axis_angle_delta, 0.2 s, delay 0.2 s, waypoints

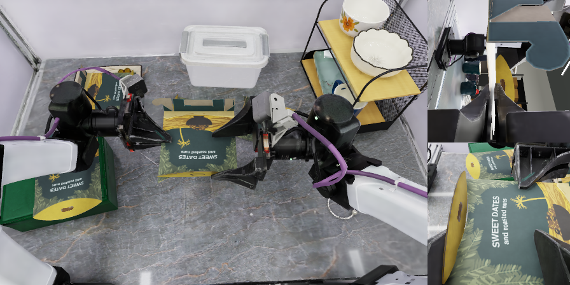R 240 -13 234, -1 100 -2, 100 1 5, 84. L 289 92 210, 1 -100 -1, 2 -1 100, 2. Camera -2 -8 707, 49 1 -87, 0 -100 -1

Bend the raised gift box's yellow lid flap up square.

right position: 0.1 0.0 0.4; rotation: 0.19 0.98 0.00 2.9; gripper: 8.4
left position: -0.1 0.0 0.0; rotation: -0.13 -0.64 0.76 0.5; gripper: 0.0
